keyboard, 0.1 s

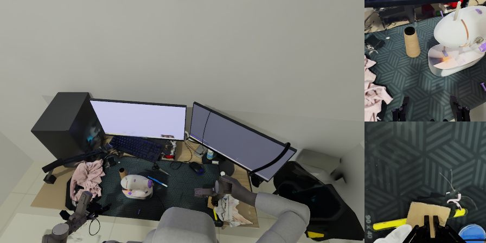R 232 1154 381, -7 100 3, 5 -3 100, 6. L -404 1043 336, 37 59 72, 90 -1 -44, 70. Camera 1168, 2 73 68, 100 -3 0

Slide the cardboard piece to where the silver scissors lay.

R> a1 s1 z3
